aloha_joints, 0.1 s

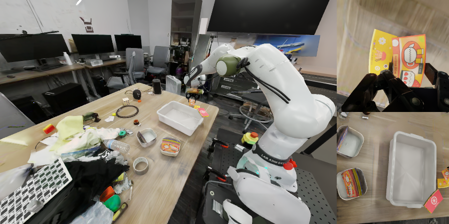R joints -29 55 -18 -81 16 133 23, 527 -489 74, -2 -2 -100, 96 27 -3, 57. Camera 276 507 657, 37 -72 -59, -87 -48 3
[-0.500, 0.966, -0.310, -1.407, 0.277, 2.326, 0.409, 0.69]

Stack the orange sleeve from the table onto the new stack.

[-0.429, 0.622, -0.335, -1.801, 0.215, 2.376, 0.272, 0.55]
